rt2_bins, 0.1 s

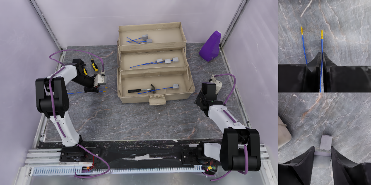R 291 -339 62, 63 -28 -73, -45 -89 -5, 32. L 364 262 46, 8 -58 -81, -100 -5 -6, 1. Camera -166 -18 943, 50 3 -86, 2 -100 -2

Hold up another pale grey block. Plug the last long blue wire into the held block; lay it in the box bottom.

0 128 128 128 128 128 128 255 128 128 128 128 128 128 255
